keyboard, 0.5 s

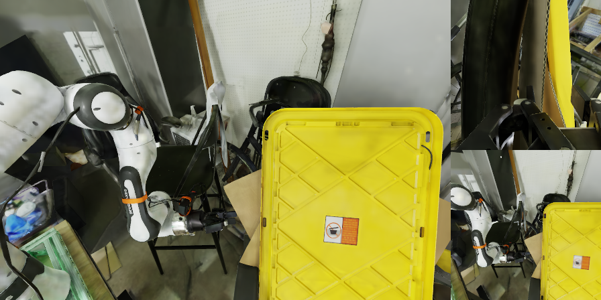R -19 585 399, 99 -13 -4, -9 -46 -88, 46. Camera 544, -5 58 82, 100 8 0

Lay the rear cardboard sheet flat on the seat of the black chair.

> d27 r2
